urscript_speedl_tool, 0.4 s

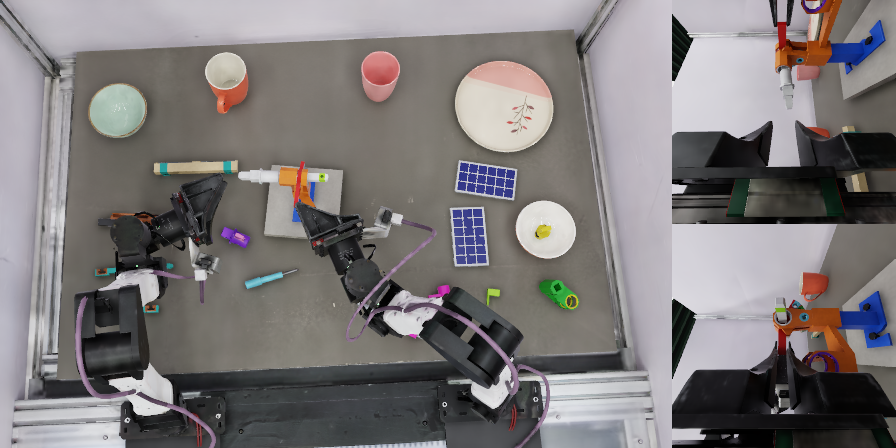R -62 1265 368, -40 0 92, 0 100 1, 13. L -219 1265 413, 90 -1 43, 1 100 1, 35. Camera 1441, 0 97 26, 100 0 0

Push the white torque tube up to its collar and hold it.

speedl(in_tool([0.000, 0.000, 0.000, 0.00, 0.00, 0.00]), a=5) # right
rq_move(255) # right
speedl(in_tool([0.000, -0.001, 0.000, 0.00, 0.00, 0.01]), a=5) # left
rq_move(148) # left
